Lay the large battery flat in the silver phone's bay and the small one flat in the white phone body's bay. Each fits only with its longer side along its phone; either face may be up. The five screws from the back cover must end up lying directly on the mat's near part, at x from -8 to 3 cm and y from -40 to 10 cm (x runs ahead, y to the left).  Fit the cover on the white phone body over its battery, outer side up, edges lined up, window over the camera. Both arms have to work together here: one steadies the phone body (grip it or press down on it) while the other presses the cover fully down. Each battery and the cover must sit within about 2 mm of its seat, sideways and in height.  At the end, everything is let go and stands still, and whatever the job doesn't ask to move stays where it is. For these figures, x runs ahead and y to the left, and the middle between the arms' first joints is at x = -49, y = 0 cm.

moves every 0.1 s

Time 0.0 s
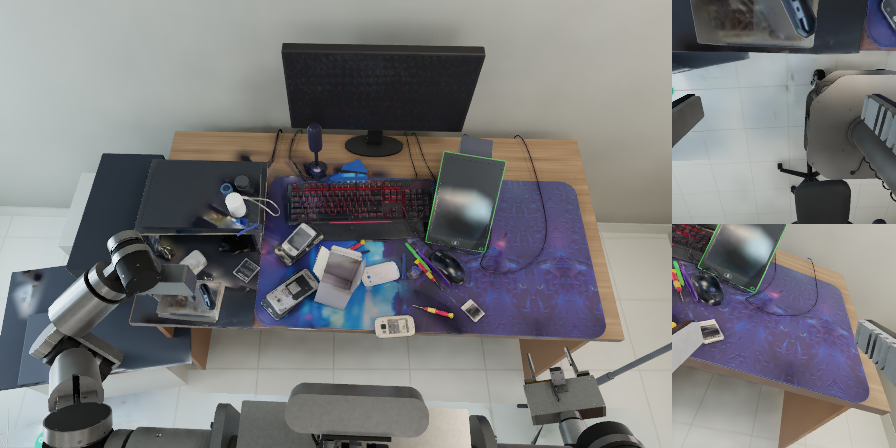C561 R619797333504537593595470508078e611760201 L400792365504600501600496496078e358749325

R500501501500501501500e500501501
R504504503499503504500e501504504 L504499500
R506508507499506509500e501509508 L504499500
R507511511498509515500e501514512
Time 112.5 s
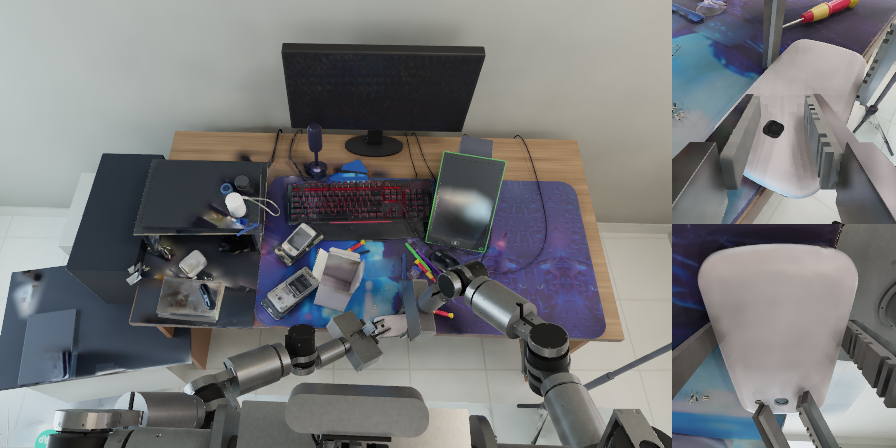C561 R541851367471596498508501400062e603753325 L531847366573548549555500417022e427778306

L499502500
L499502500
hold
L499502499
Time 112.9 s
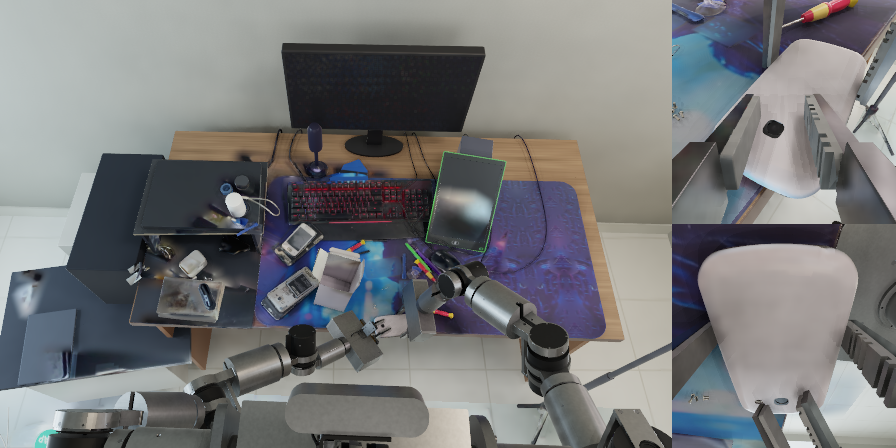C561 R541851367471596498508501400062e603753325 L531847366573548549555500417022e428777306

L498502499
L498502500
L499502500
hold
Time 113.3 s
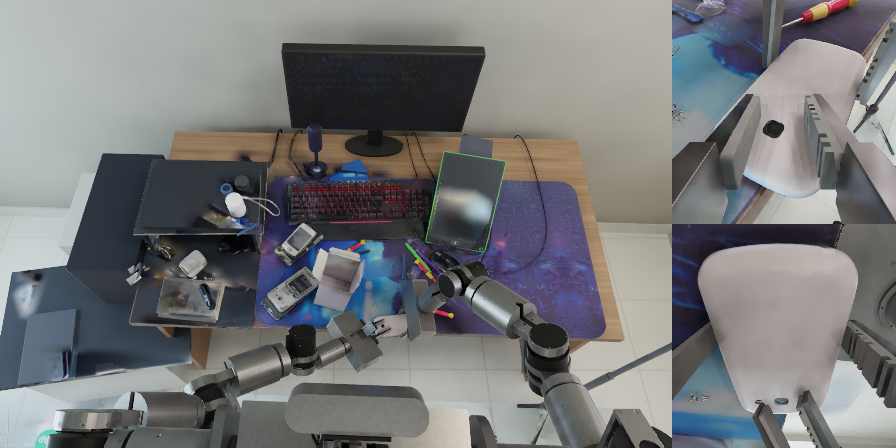C561 R541851367471596498508501400062e603753325 L531847366573548549555500417022e427777306

hold
L499501499
L499501499
L499502500
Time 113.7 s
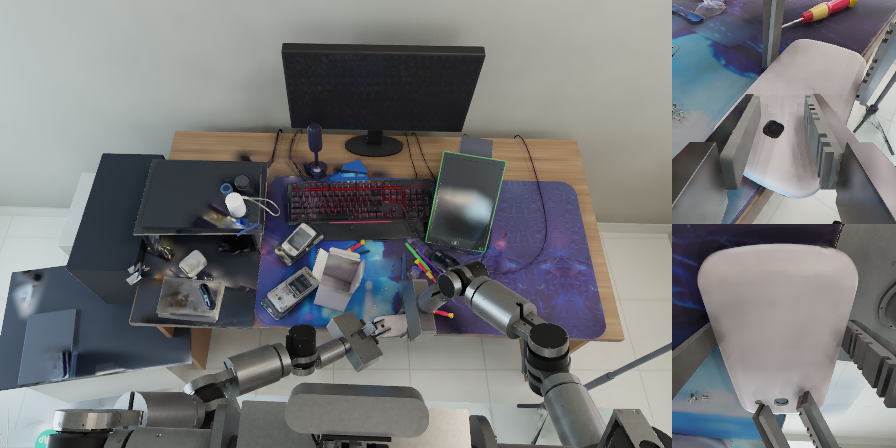C561 R541851367471596498508501400062e603753325 L531847366573548549555500417022e427777306

L499502500
L499502499
L499502499
hold
L498496499
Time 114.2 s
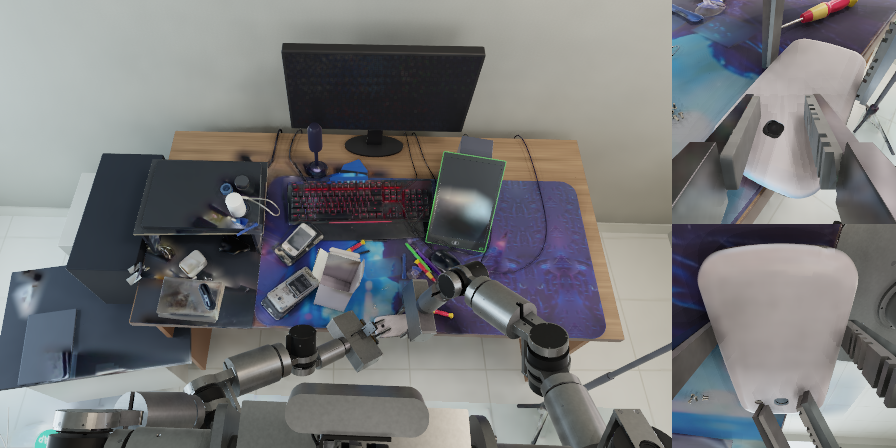C561 R542851367471596498508501400062e603753325 L531847366573548549555500417022e428777306

L499489500
L497488498
L497487497
L496489495
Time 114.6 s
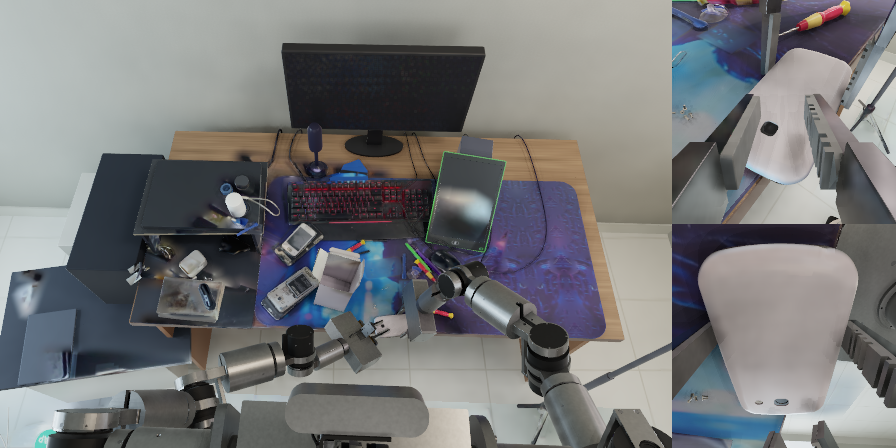C561 R541851367471596498508501400062e603753325 L529842364573549548556499417022e421778309

L497488495
L496488496e489506495
L497493498e494507491
hold
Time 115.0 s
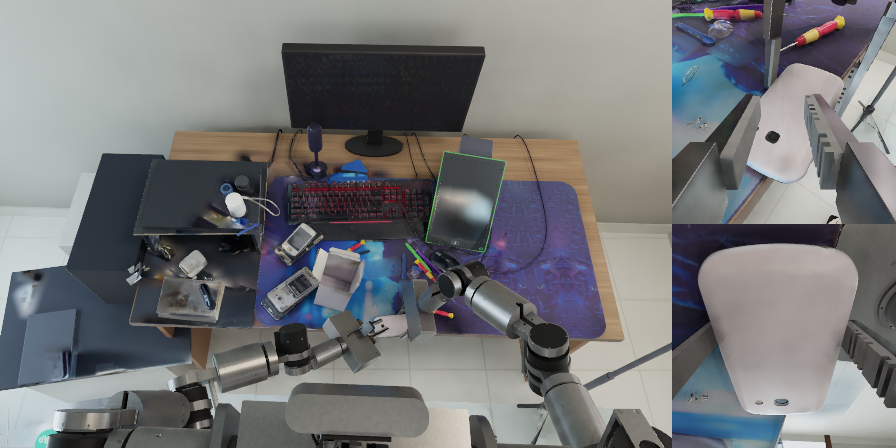C561 R541851367471596498508501400062e603753325 L528838363573549549556500417022e417780309

hold
hold
hold
R500500500500500500516 L500500500500500500540
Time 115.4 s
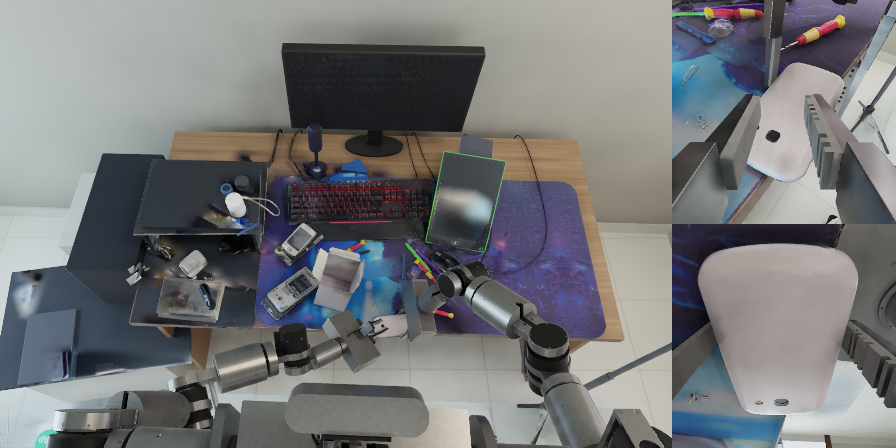C561 R541851367471596498508501400067e603753325 L528838363572549549556500417031e417780308

R500500500500500500516 L500500500500500500540
R500500500500500500505 L500500500500500500537
L500500500500500500516
hold
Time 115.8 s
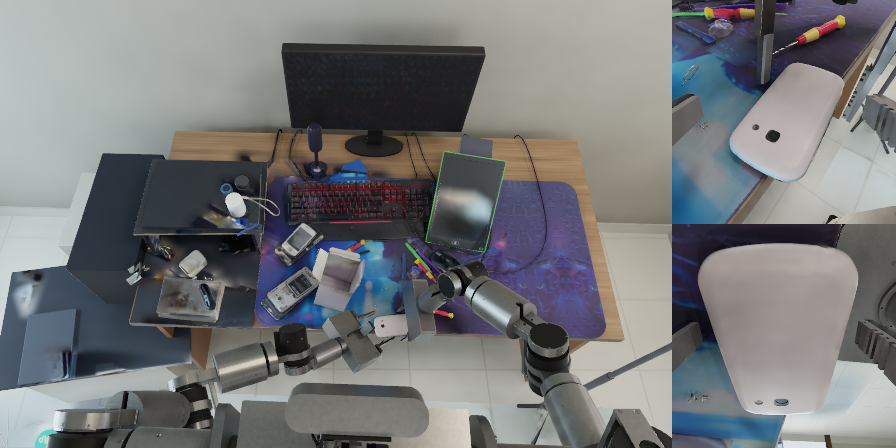C561 R541851367471596498508501400078e603753325 L528838363572549549556500417079e417780308

hold
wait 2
R500494500 L499497497
R500488499 L498494495
R501490501 L498496496
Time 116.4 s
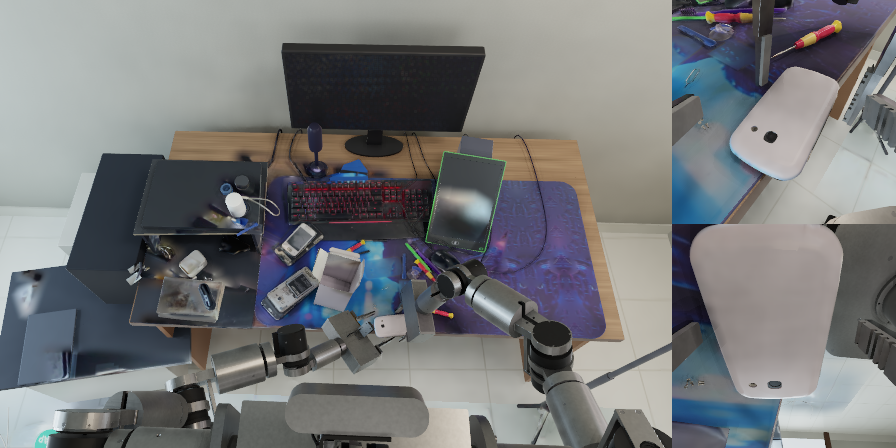C561 R540848366471596498508500400078e604752326 L528836362573548549556500417079e416780308

R502492502 L498497497
R501491500 L499497498e498504493
R501490500 L499498498e499505492
R501491501 L499499498
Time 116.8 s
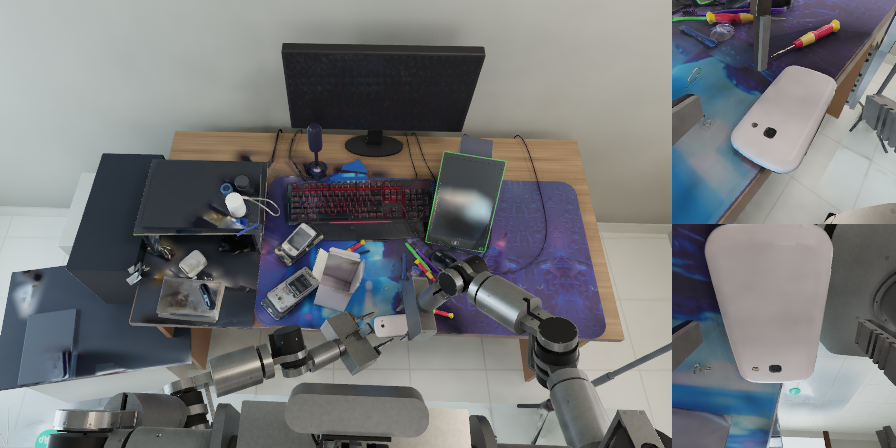C561 R540844366471596498508500400078e606750327 L527835361572549549556500417079e415781306

R501492501 L499498498
R501493501e502502499 L499498498
R501494501e501504498
R501495499 L500499499
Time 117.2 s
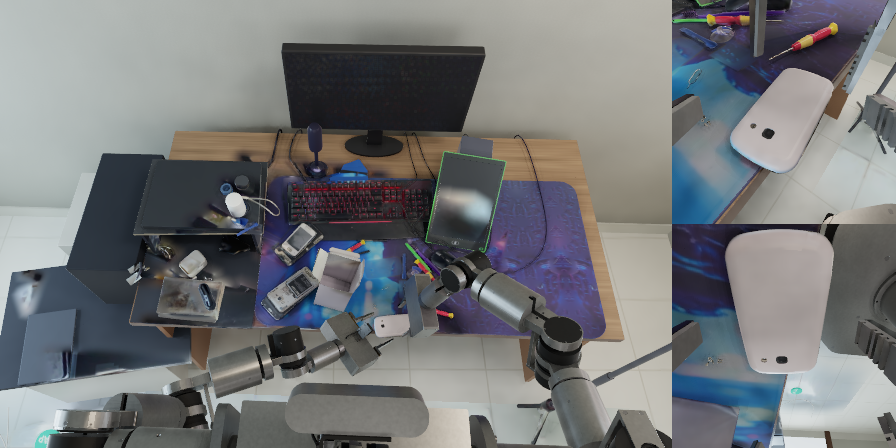C561 R541841366471596498508501400078e608750327 L527835361573548549556500417079e414782306

R500495500
R501496501 L500499499
R501496501 L499499499
R500496500
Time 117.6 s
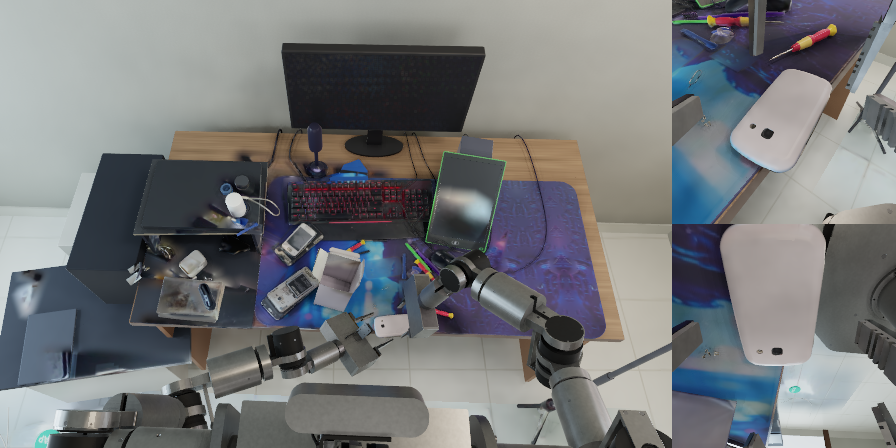C561 R541840366471596498508500400078e609750328 L527834361573548549556500417079e414782306

R500497500 L500499499
R501497500e499505497
R501497501e499506497
R501499499 L499499499
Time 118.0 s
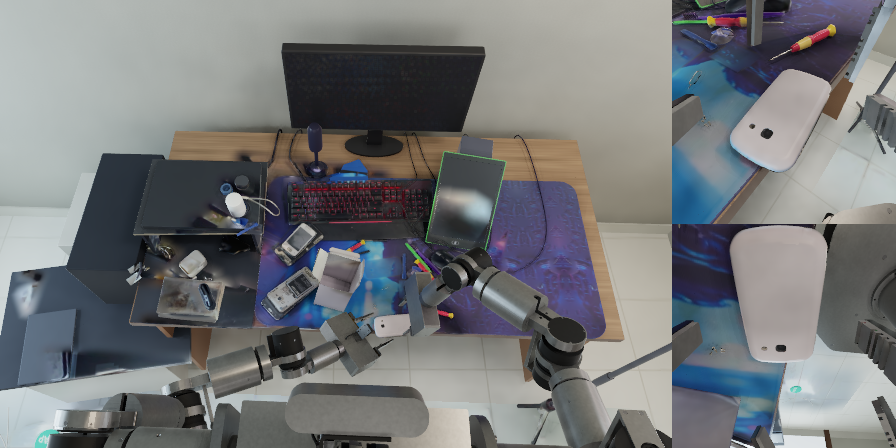C561 R542838367471596498508501400078e609750327 L527834360573548549556500417079e414782306

R500498500
R500498500
R500497500
R500497500 L500499499
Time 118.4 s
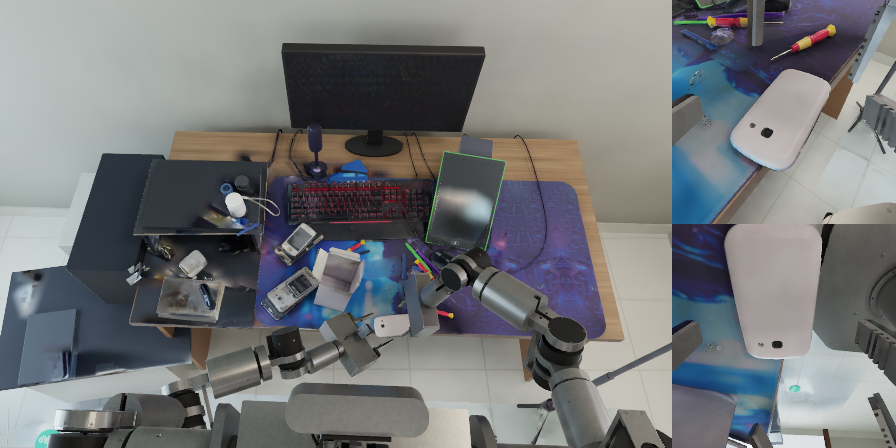C561 R541838366471596498508500400078e609750327 L526834360573548549556500417079e413782306

R500497500
R501498500e498505497
R501498501e498506496
R501499500 L500499499
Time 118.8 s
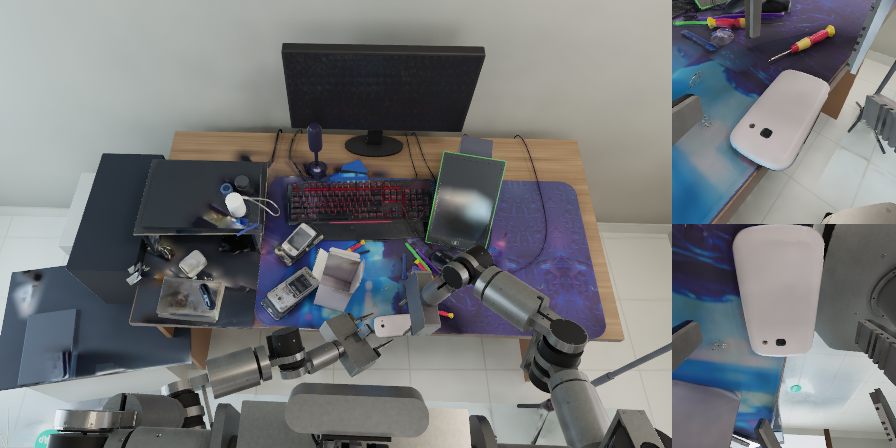C561 R542836367471596498508501400078e610751327 L526833360573548549556500417079e413782306

hold
hold
hold
hold
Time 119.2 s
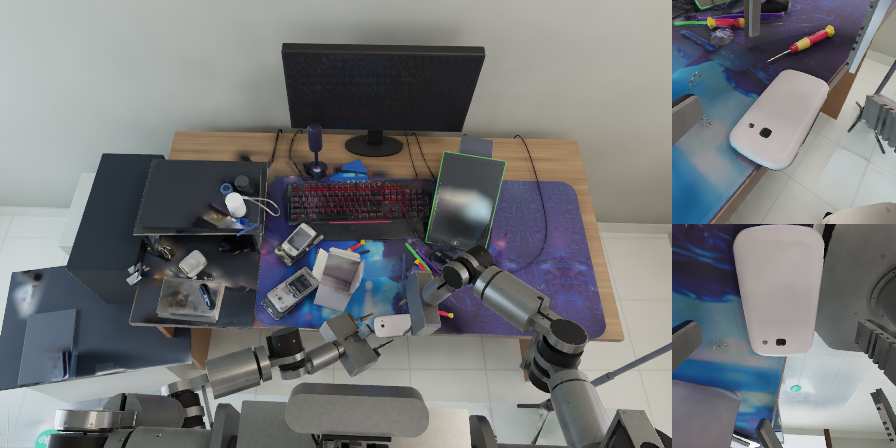C561 R542836367471596498508501400078e610751327 L526833360573548549556500417079e413782306

hold
hold
hold
hold
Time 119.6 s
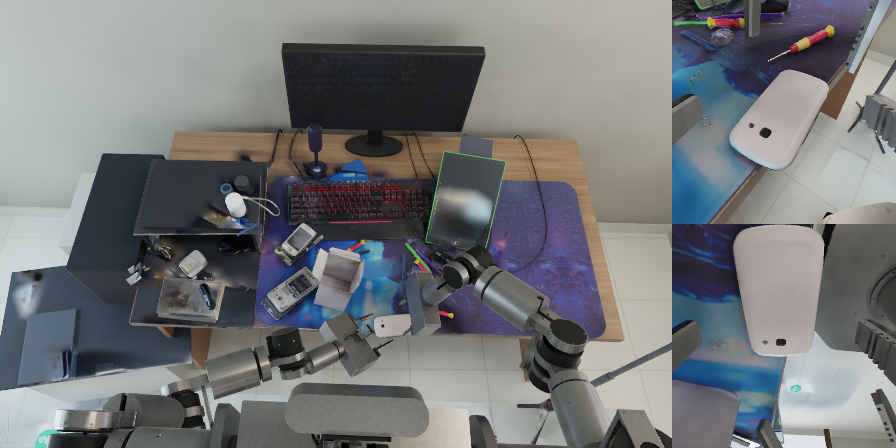C561 R542836367471596498508501400078e610751327 L526833360573548549556500417079e413782306

hold
hold
hold
hold
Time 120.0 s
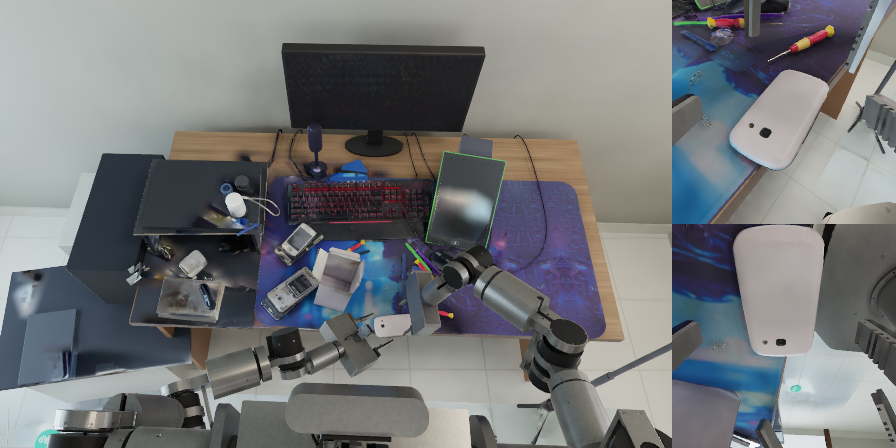C561 R542836367471596498508501400078e610751327 L526833360573548549556500417079e413782305

done
